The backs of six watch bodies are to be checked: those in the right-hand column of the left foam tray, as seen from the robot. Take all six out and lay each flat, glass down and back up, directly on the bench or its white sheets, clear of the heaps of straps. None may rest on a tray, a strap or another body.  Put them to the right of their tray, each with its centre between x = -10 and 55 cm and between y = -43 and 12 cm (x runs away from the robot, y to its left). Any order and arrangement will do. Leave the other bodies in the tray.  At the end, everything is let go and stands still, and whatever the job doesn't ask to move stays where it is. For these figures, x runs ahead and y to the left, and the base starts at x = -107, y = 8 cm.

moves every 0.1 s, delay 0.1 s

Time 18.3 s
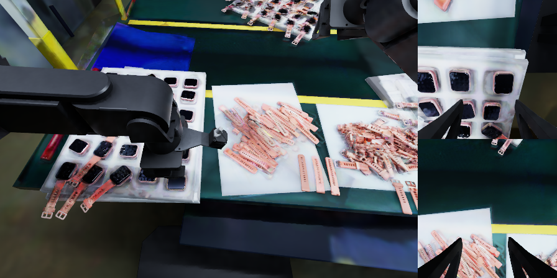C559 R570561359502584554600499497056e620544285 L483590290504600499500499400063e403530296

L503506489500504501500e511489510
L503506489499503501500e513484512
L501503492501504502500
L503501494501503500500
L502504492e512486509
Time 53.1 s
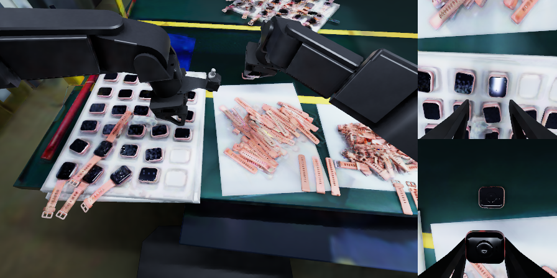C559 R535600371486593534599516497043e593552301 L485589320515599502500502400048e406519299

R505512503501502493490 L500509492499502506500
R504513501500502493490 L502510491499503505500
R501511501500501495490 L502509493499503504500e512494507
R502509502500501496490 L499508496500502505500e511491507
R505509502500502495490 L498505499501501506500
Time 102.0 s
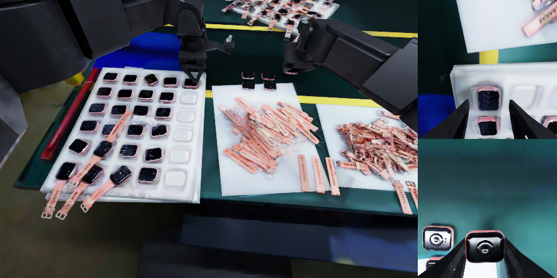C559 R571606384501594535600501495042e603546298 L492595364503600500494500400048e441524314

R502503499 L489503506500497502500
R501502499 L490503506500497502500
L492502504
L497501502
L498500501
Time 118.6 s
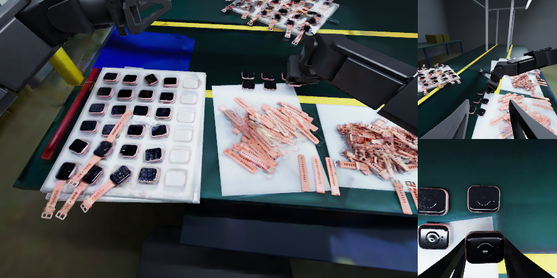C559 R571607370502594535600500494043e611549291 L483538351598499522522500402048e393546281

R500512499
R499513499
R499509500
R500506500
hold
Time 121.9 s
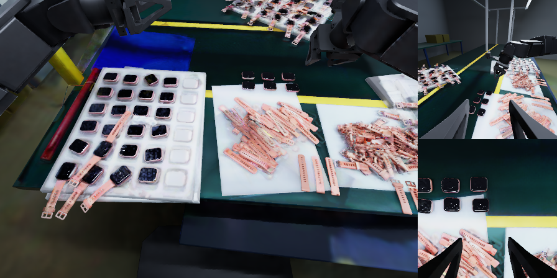C559 R575580359502594535600500495056e622534287 L483538351598499522522500402048e393546281

hold
hold
hold
hold
hold
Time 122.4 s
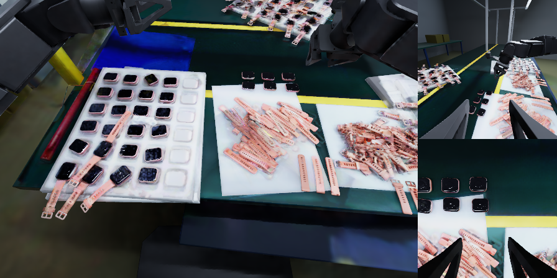C559 R575580359502594535600499495056e622534286 L483538351598499522522500402048e393546281

hold
hold
hold
hold
hold
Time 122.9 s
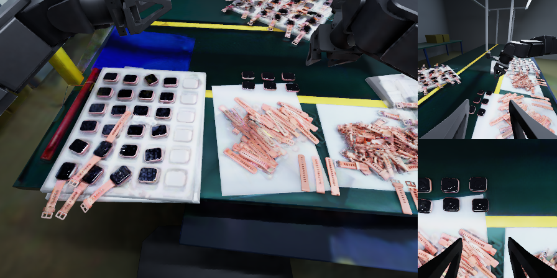C559 R575580359502594535600499495056e622534286 L483538351598499522522500402048e393546281

hold
hold
hold
hold
hold
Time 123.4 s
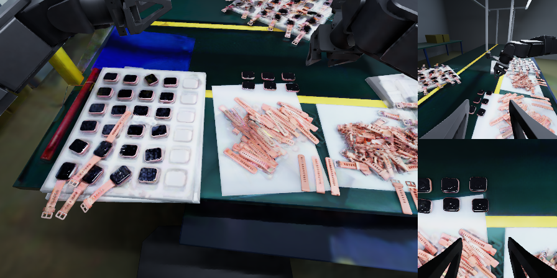C559 R575580359502594535600499495056e622534286 L483538351598499522522500402048e393546281

done
